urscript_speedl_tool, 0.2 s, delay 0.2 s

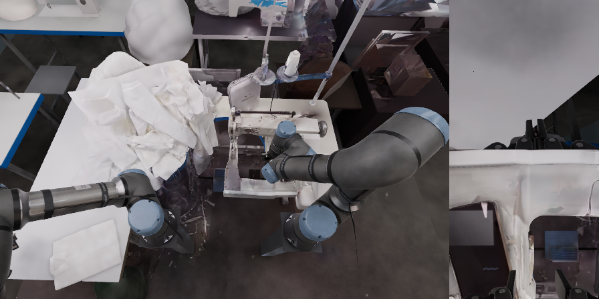R 250 1053 497, 0 100 0, -100 0 3, 44. L -968 1111 129, -22 71 67, -95 0 -31, 8. Camera 1166, 0 88 48, 100 0 0

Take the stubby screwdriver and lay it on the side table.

speedl(in_tool([0.000, 0.000, 0.000, 0.00, 0.00, 0.00]), a=5) # right
rq_move(129) # right
speedl(in_tool([0.040, 0.004, 0.040, 0.00, 0.00, 0.00]), a=5) # left
rq_move(255) # left
